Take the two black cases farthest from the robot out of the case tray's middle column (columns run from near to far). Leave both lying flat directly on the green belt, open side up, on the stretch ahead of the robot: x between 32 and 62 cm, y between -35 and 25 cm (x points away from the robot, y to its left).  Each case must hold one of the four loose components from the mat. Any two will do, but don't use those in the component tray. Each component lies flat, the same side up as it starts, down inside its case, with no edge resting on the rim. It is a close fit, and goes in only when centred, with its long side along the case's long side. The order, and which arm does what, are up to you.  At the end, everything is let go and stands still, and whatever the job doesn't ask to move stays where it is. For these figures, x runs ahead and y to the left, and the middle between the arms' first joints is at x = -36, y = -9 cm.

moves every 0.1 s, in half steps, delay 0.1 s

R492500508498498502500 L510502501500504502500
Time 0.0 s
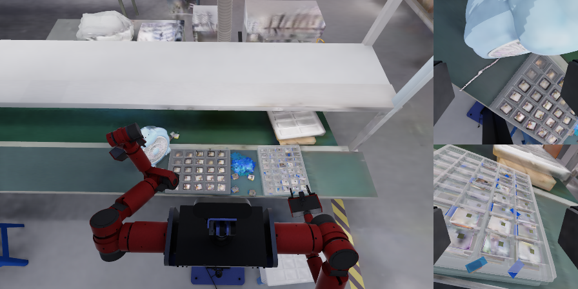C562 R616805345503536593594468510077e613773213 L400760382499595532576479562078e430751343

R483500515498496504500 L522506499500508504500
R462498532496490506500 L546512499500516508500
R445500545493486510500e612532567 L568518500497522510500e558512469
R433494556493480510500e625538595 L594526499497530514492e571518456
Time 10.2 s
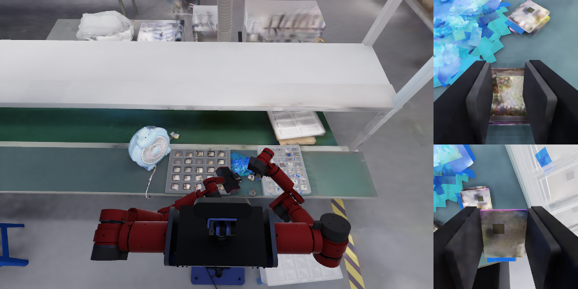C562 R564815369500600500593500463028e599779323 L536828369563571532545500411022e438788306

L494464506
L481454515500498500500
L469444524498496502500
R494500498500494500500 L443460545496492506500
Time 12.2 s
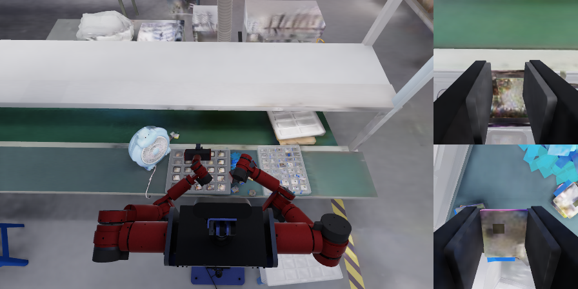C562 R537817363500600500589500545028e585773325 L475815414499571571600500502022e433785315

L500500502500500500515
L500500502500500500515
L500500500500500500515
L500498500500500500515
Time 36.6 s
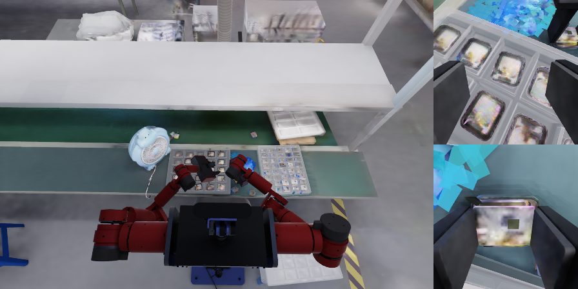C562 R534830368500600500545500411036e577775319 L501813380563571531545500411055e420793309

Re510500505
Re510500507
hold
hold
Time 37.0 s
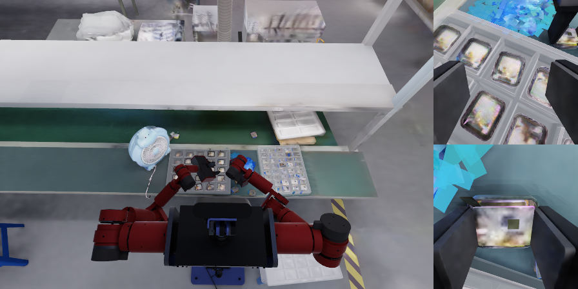C562 R534831368500600500545500411036e578775319 L501813380563571531545500411055e420793309

hold
hold
hold
R500500500502502500514
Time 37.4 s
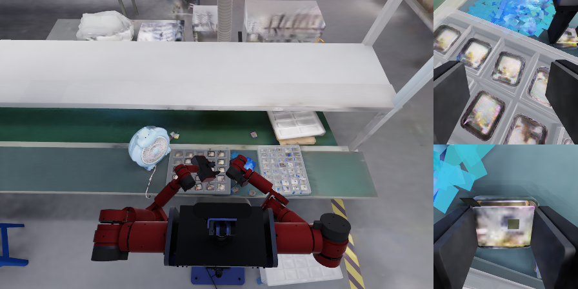C562 R534831368500600500545500411036e578775319 L501813380563571531545500411055e420793309

R500500502502502500509
hold
hold
hold
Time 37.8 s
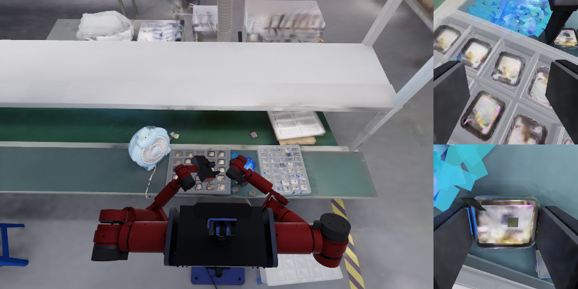C562 R534831368500600500544500410045e578775320 L501813380563571531545500411056e420793309

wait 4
R502488500 L508502496
R502476500 L516504493
R526462501 L539508484500500496500
R550450503 L555512479502500494500
R582454507500500500507 L572518470502500494500
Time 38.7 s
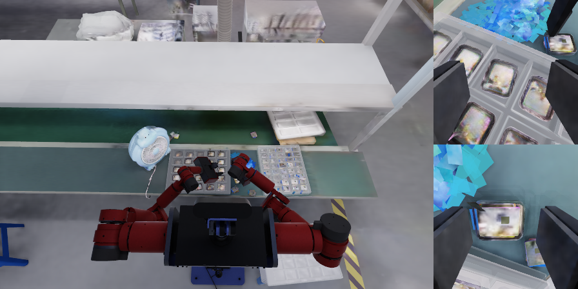C562 R538824368500600500544500410045e581775321 L507815378564570532545500411056e423793307

R606458508500500500507 L586520463502500494500
R608462508500500500506 L584520463500502494500
R600466508 L574518468500502494500
R582472507 L558512475
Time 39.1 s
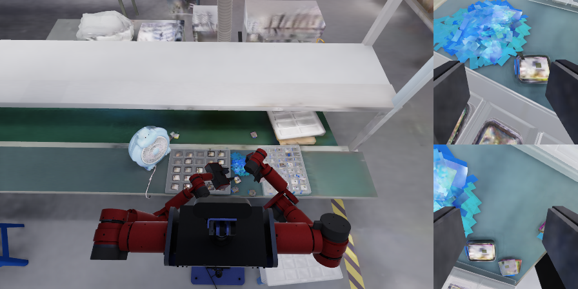C562 R561814369501600500545500411055e593778323 L526819371568566534544500410056e432793301

R566478506 L547510479500500498500
R542486502 L531506488
R524492501 L519504491
R510496501 L508502494
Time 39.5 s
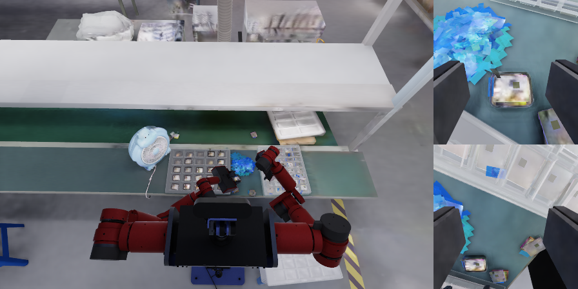C562 R570811369501600500545500411055e600779323 L532821368568565534544500410056e436792299

hold
hold
hold
L504506502
L508514504500500498500
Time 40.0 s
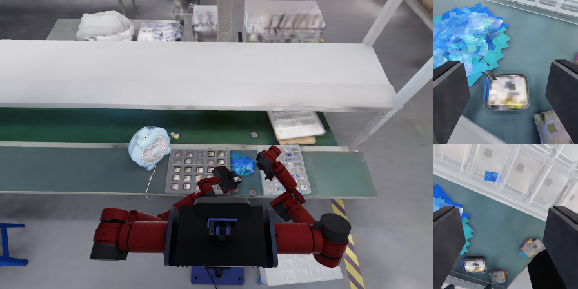C562 R571811369501600500545500411055e600779324 L533821367568565534544500410056e436792299

L508528504
L508538504
L504532502
L500520500
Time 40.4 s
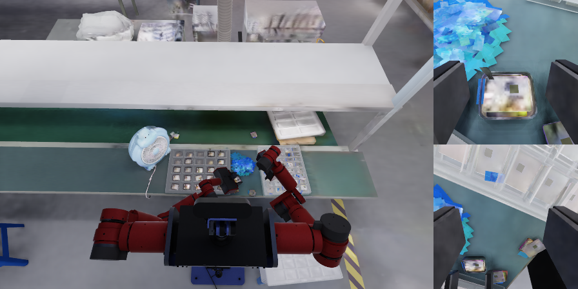C562 R571811369500600500545500411055e600779324 L535827368569564534544499410056e436792299

L498514500
L498512500
L500506500
hold
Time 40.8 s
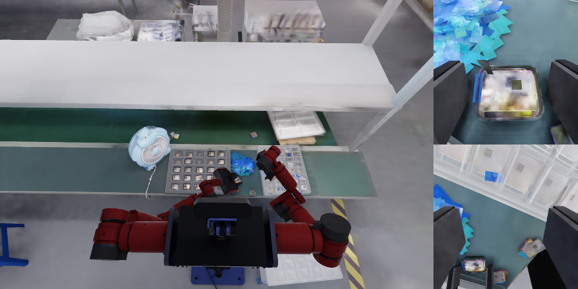C562 R571811369500600500545500411055e600779324 L535830369569564534544500410056e436792299

L500502500500500500481
L500502500500500500481
L500500500500500500491
L500500500500500500492
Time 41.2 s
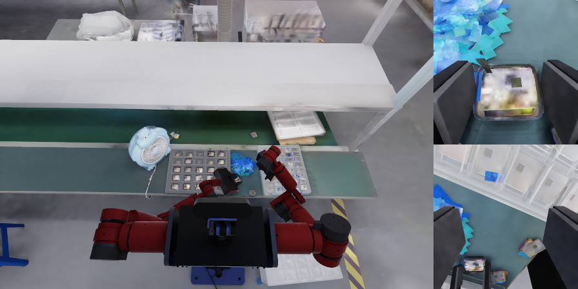C562 R571811369500600500545500411055e600779324 L535830368569564534544500410045e436792299

L500500500500500500492
L500488500
L500476500
L500458500
L500446500
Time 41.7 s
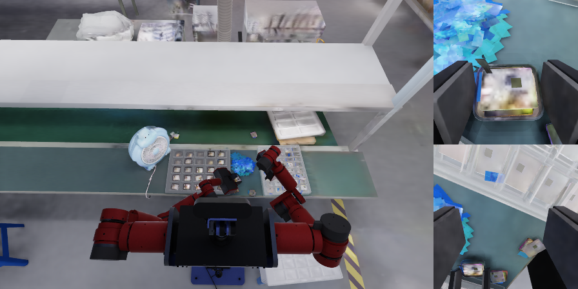C562 R571811369500600500545500411055e600779324 L534825368568565534544500410045e437792299

L502456502
L502472502
L502486500
L502496500
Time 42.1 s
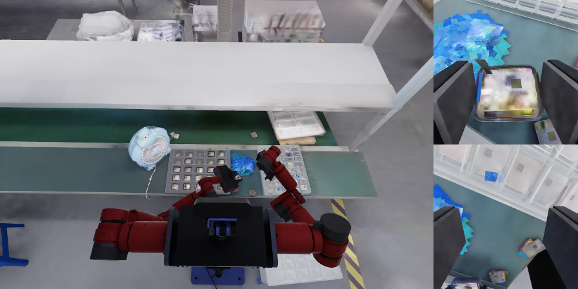C562 R571811369500600500545500411055e600779324 L535819368569564534544500410045e438791300

hold
hold
L495500510500498500490
L489498519500496500490
L476496541500490500490
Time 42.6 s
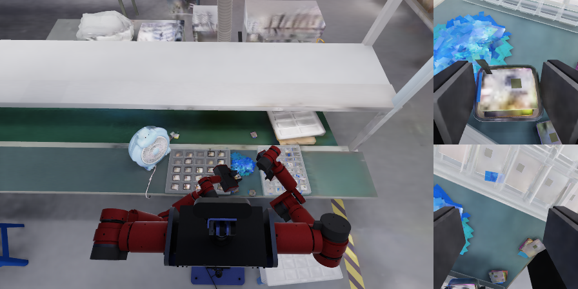C562 R571811369500600500545500411055e600779324 L534819370568564534545500411045e438791301

L467496560500484500490
L453494581502478500490
L444492597502472500490
L438492603500470500490e479486549
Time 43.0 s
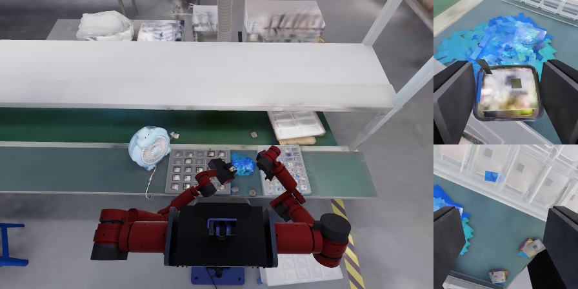C562 R571811369500600500545500411055e600779324 L524818387561564546560500420045e436789306

L434492604500472500490e473484557
L426496606502472502490
L426496600500470500490
L422500598500470500490
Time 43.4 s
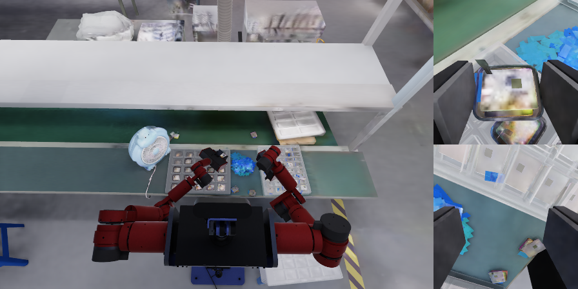C562 R571811369500600500545500411055e600779324 L511817406551564557574500433045e433786314

L420500596502472500490e479478545
L417504589502472500490e475478545
L409506587500470502490
L405510579500470502490
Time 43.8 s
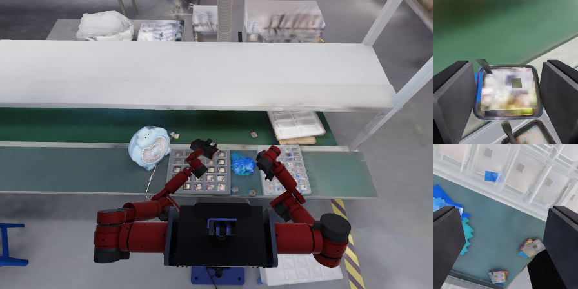C562 R571811369500600500545500411055e600779324 L493818426538564567587500451045e430781322

L402512574500472500490
L402514569500474500490
L408512565500474502490
L421514556500478502490
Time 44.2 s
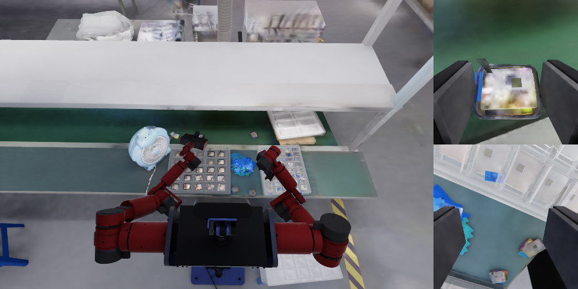C562 R571811369500600500545500411055e600779324 L473821442523564573596499471045e427776329

L435510546502482500490
L452518533500486500490
L469524522500492500490
L485524511
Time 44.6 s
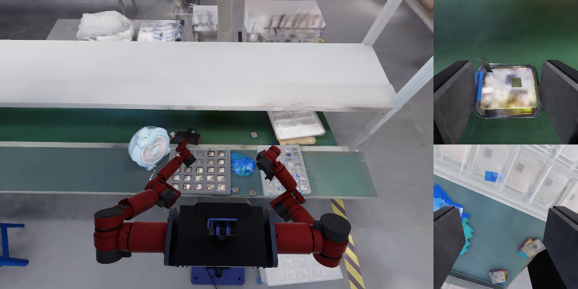C562 R571811369500600500545500411055e600779324 L461825450514564576599499483045e425770335

L494524504
L498518500
L498512500
L500508500
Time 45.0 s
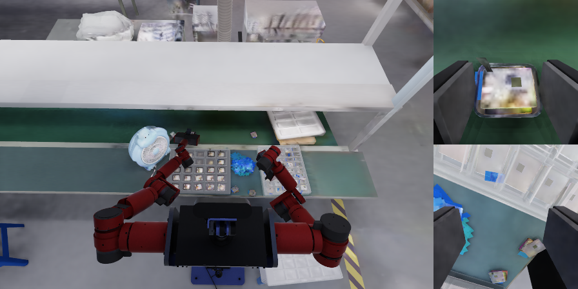C562 R571811369500600500545500411055e600779324 L459830451513564576599499484045e424767337

hold
L500500500500500502514
L500498500500500500513
L500498502500500500505
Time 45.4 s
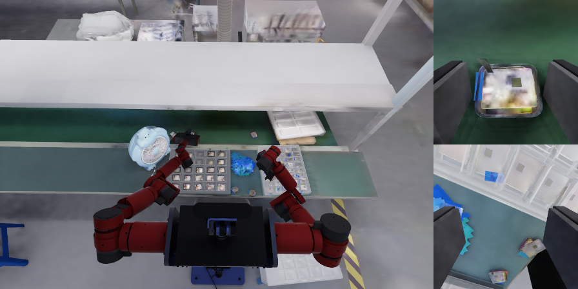C562 R571811369500600500545500411055e600779324 L459830451513564576599500484055e424766337

hold
hold
hold
hold
